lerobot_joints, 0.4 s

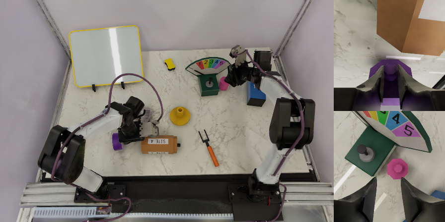R joints -4 107 77 -12 -32 -28, 487 -248 127, 65 51 -56, 63 -78 2, 38. L joints -29 87 51 -51 2 55, 216 210 48, 2 -7 -100, -99 -11 -1, 20. Camera -165 11 963, 50 3 -87, 0 -100 -3
{"right_j1.pos": -3.6, "right_j2.pos": 107.1, "right_j3.pos": 76.6, "right_j4.pos": -12.3, "right_j5.pos": -31.8, "right_j6.pos": -27.7, "right_grip.pos": 44, "left_j1.pos": -28.5, "left_j2.pos": 86.8, "left_j3.pos": 51.5, "left_j4.pos": -51.1, "left_j5.pos": 2.4, "left_j6.pos": 55.2, "left_grip.pos": 23}

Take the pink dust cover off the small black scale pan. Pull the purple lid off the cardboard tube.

{"right_j1.pos": -3.6, "right_j2.pos": 107.1, "right_j3.pos": 76.6, "right_j4.pos": -12.3, "right_j5.pos": -31.8, "right_j6.pos": -27.7, "right_grip.pos": 44, "left_j1.pos": -27.8, "left_j2.pos": 86.7, "left_j3.pos": 50.7, "left_j4.pos": -50.4, "left_j5.pos": 3.0, "left_j6.pos": 56.4, "left_grip.pos": 0}
